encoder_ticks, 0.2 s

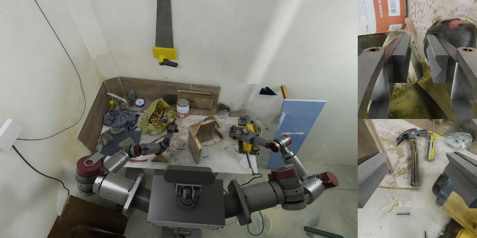R joints 115 -34 -106 -97 67 52 -4, 501 -334 224, 62 44 -65, 57 -82 0, 59. L joints 29 98 54 -26 -29 31 -37, 633 113 57, 80 -10 -59, -59 10 -81, 17. Camera -183 17 1441, 53 4 -85, 6 -100 -1
3353,1667,836,943,2815,2644,2005,59,2377,3162,2662,1750,1722,2403,1632,17

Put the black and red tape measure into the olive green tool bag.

3349,1666,836,946,2810,2638,2007,60,2376,3157,2661,1748,1728,2399,1628,18
